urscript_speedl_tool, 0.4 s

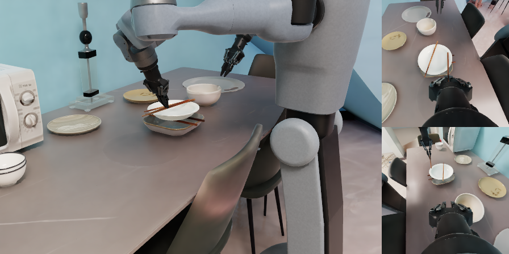R 140 377 1612, -46 80 -37, -62 0 78, 19. L -84 406 1260, 29 89 35, 77 0 -64, 6. Camera 541, 0 36 93, 100 0 0

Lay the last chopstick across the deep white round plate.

speedl(in_tool([0.000, 0.000, 0.000, 0.00, 0.00, 0.00]), a=5) # right
rq_move(207) # right
speedl(in_tool([0.186, -0.107, 0.103, -0.18, 0.00, 0.37]), a=5) # left
rq_move(255) # left
